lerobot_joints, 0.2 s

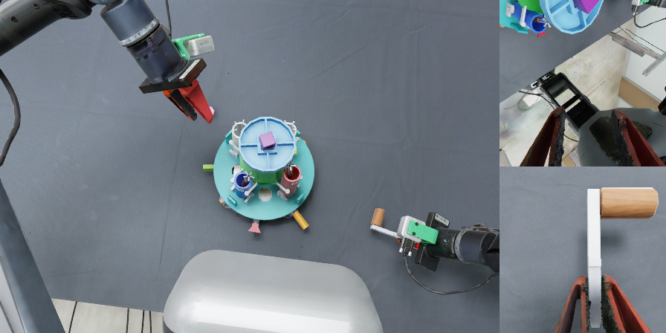R joints 8 103 -51 -17 -39 -24, 299 -294 58, 16 51 -85, 96 -26 2, 8. L joints -54 148 -97 -53 88 -35, 406 129 378, -47 -53 -71, -14 -75 65, 31. Camera 159 23 1027, 26 3 -96, 10 -99 0
{"right_j1.pos": 8.0, "right_j2.pos": 103.0, "right_j3.pos": -50.6, "right_j4.pos": -16.7, "right_j5.pos": -39.2, "right_j6.pos": -24.4, "right_grip.pos": 9, "left_j1.pos": -54.3, "left_j2.pos": 147.8, "left_j3.pos": -96.7, "left_j4.pos": -53.2, "left_j5.pos": 88.1, "left_j6.pos": -35.5, "left_grip.pos": 38}

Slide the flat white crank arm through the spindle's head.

{"right_j1.pos": 9.1, "right_j2.pos": 102.8, "right_j3.pos": -50.3, "right_j4.pos": -15.1, "right_j5.pos": -38.8, "right_j6.pos": -26.1, "right_grip.pos": 0, "left_j1.pos": -54.8, "left_j2.pos": 149.6, "left_j3.pos": -97.0, "left_j4.pos": -52.7, "left_j5.pos": 87.6, "left_j6.pos": -38.2, "left_grip.pos": 39}
